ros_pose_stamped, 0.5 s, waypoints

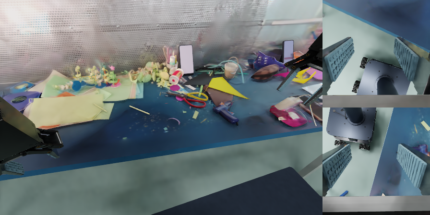R 325 -464 206, -7 46 -88, 99 15 0, 65. L 342 191 160, 36 11 -93, 31 -95 1, 57. Base. Head -16 42. Camera 104 -15 466, 71 -21 -67, -28 -96 0
right_pose: {position: {x: 0.3252, y: -0.4645, z: 0.2057}, orientation: {x: -0.632, y: -0.736, z: -0.155, w: 0.184}}
right_gripper: {position: 0.0654}
left_pose: {position: {x: 0.3418, y: 0.1912, z: 0.1604}, orientation: {x: -0.968, y: -0.157, z: -0.191, w: 0.028}}
left_gripper: {position: 0.0572}
base: {forward: 0.0000, left: 0.0000, turn_left: 0.000}
head: {pan: -0.287, tilt: 0.732}

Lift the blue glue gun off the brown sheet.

right_pose: {position: {x: 0.3255, y: -0.4647, z: 0.2056}, orientation: {x: -0.633, y: -0.736, z: -0.155, w: 0.183}}
right_gripper: {position: 0.0667}
left_pose: {position: {x: 0.3420, y: 0.1913, z: 0.1606}, orientation: {x: -0.968, y: -0.157, z: -0.192, w: 0.028}}
left_gripper: {position: 0.0591}
base: {forward: 0.0240, left: 0.0057, turn_left: 0.003}
head: {pan: -0.287, tilt: 0.731}
